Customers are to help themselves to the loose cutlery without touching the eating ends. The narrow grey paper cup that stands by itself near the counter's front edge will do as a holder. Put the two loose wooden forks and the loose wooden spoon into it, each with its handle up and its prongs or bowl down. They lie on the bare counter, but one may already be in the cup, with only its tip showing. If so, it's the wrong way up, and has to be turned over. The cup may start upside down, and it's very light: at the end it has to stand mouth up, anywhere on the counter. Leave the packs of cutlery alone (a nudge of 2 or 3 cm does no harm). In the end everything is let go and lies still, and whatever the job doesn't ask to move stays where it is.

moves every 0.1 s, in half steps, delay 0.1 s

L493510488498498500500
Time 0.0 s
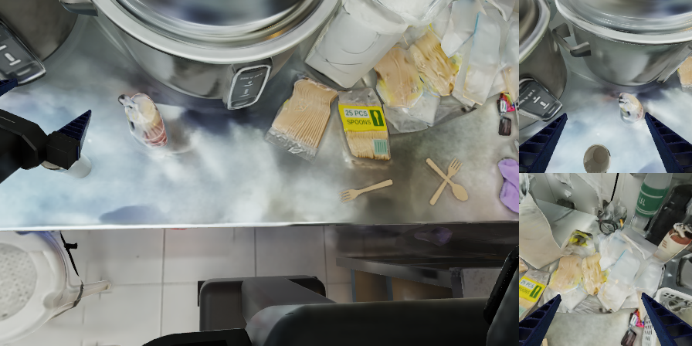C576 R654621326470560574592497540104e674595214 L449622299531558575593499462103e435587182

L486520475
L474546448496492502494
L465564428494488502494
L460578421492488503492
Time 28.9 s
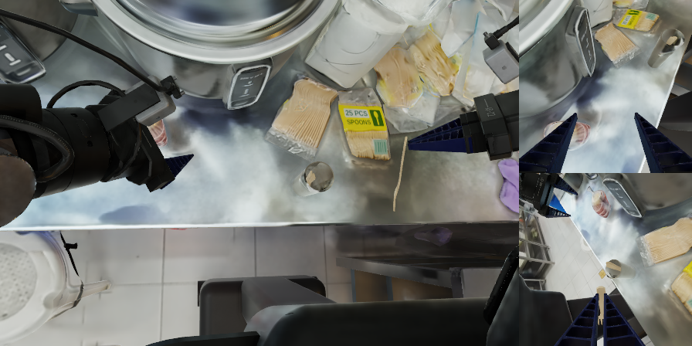C576 R570615284420560496538555574008e667591245 L491635291561570536550501413077e428589205

R420474482562462523492
R418488476564464523492
R434510471558468522492
R448526472556470520492
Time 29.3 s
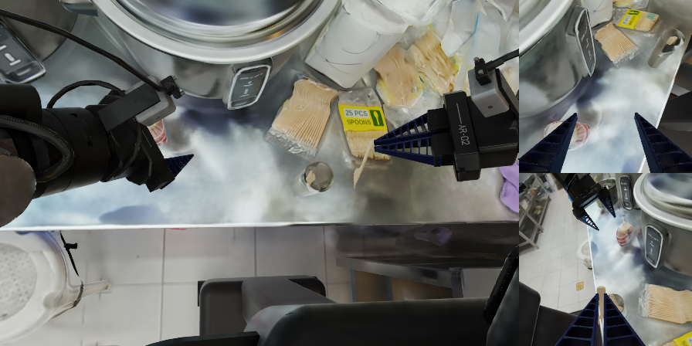C576 R556613281413549499511522597008e663600247 L491635291561570536550501413077e428589205

R471526482535482511492
R487520489515492507492
R496510496506498504492
R498502496
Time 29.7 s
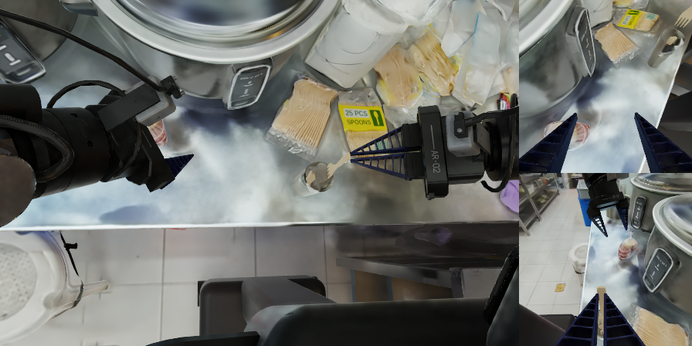C576 R550618278409542499499500600009e661609243 L491635291561570536550501413077e428589205

hold
hold
hold
R500508500
R502520502500498500492
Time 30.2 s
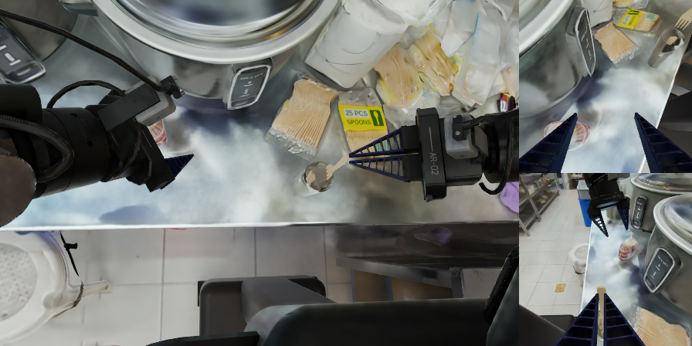C576 R550618278409542499499500600009e661610242 L491635291561570536550501413077e428589205

R502544500
R504562500498498498492
R504574498498496498492
R504576500
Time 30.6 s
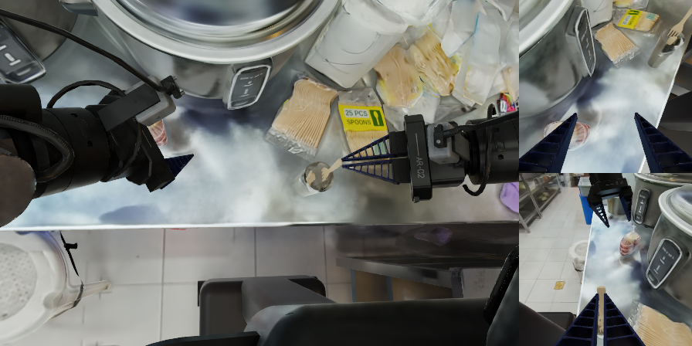C576 R550627278410543497497499600009e660613239 L491635291561570536550501413077e428589205

R506578498496498500492
R506576498496498500492
R504568500498498500492
R504560500498498500492
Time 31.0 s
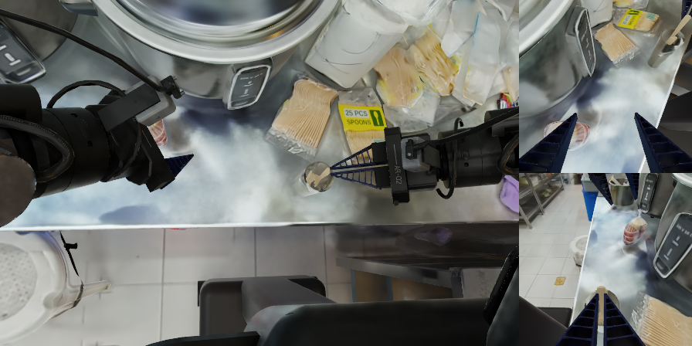C576 R551644278410543495494499600009e658620234 L491635291561570536550501413077e428589205

R504542500
R502526500498498498492e483522491
R500512500500498500514e486518495
R500502504500500500514
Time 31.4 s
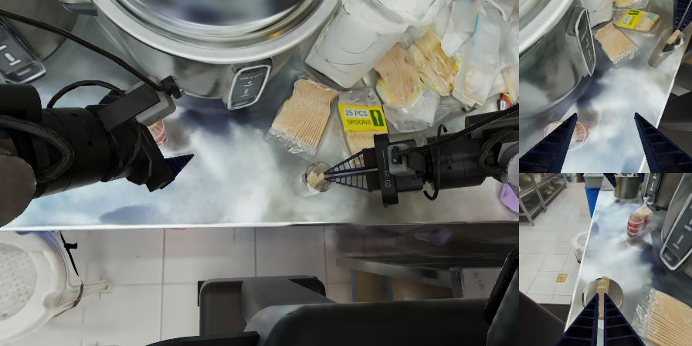C576 R552651278410543493492500600011e656623232 L491635291561570536550501413077e428589205

R502500502500502500511
hold
hold
hold
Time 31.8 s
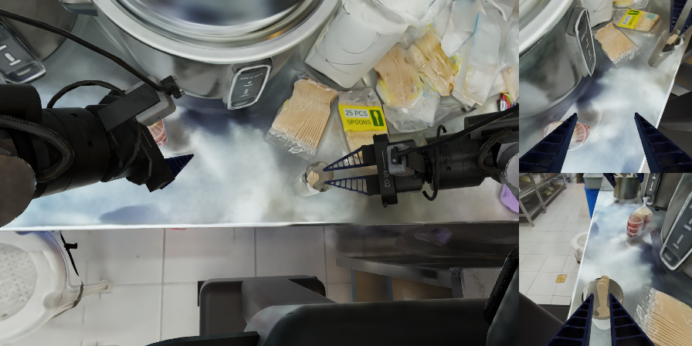C576 R552651278410543493493500600021e656623232 L491635291561570536550501413077e428589205

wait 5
R506486502
R512472501
R530444504500500500508
R546422505500498500508
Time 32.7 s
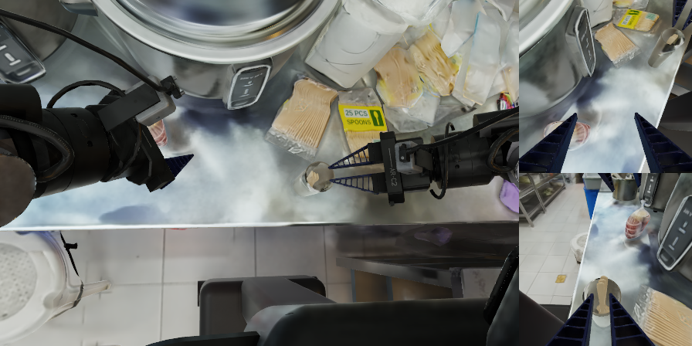C576 R555645278410543493493501600025e658621232 L491635291561570536550501413077e428589205

R557428508502500500514e520474496
R559442508502500500511e515486489
R544466505500500500516
R533484508500502500511
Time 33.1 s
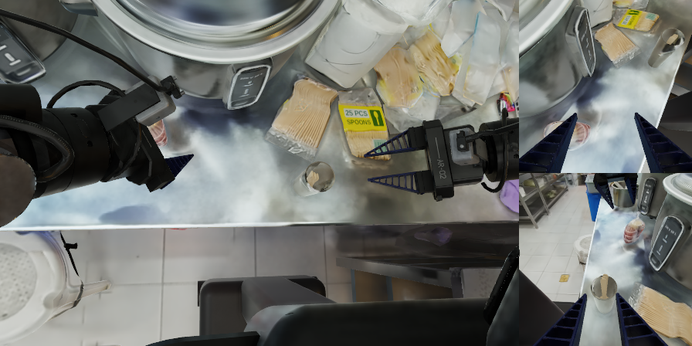C576 R566632279410543493492500600044e662616231 L491635291561570536550501413077e428589205

R516496501498502500506
R506500502e494510498
Re492512501
hold
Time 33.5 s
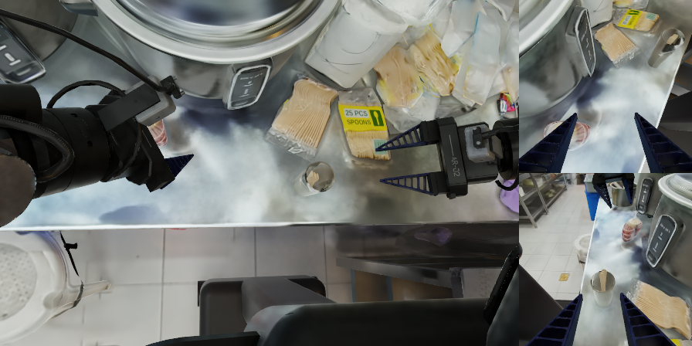C576 R568632279410543493493500600049e662616230 L491635291561570536550501413077e428589205

hold
hold
hold
hold
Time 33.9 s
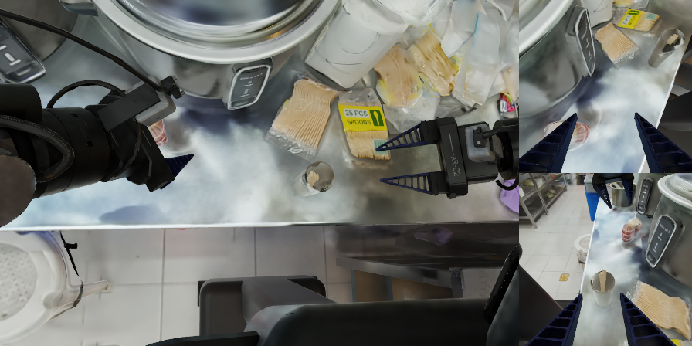C576 R568632280410543493493501600049e662617230 L491635291561570536550501413077e428589205

hold
hold
hold
hold
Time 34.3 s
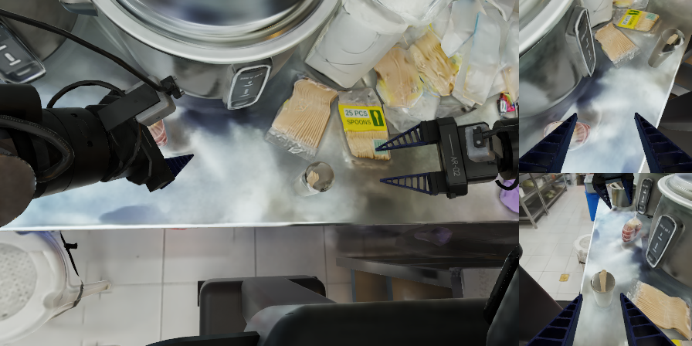C576 R568632279410543493493501600049e662617230 L491635291561570536550501413077e428589205

hold
hold
hold
hold
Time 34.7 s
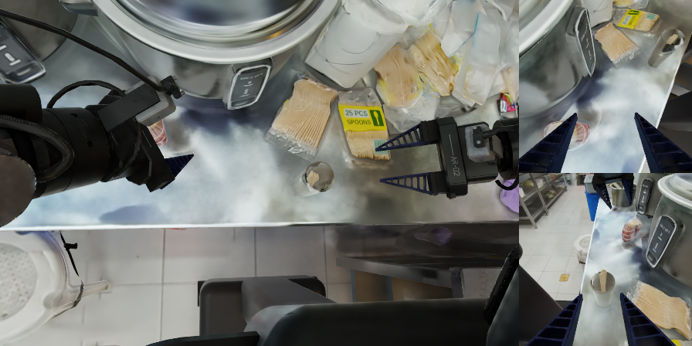C576 R568632279410543493493501600049e662617230 L491635291561570536550501413077e428589205

done
